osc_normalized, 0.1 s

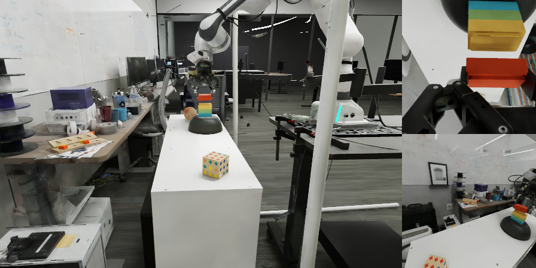R 601 -15 166, -1 54 -84, -100 -2 0, 64. Camera 641 1076 321, -2 -95 -30, -100 2 1

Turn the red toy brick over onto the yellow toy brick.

[-0.008, -0.011, -0.010, 0.030, 0.008, -0.007, 0.47]
